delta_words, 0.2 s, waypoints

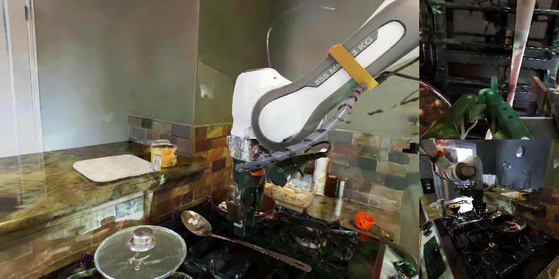R 99 297 529, 3 100 7, -58 7 -81, 44. Camera 413, 1 18 98, 100 -6 0

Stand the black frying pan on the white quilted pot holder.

R right 2 up 26 away 38 tipaway 11 ccw 16 tipright 7 close 5
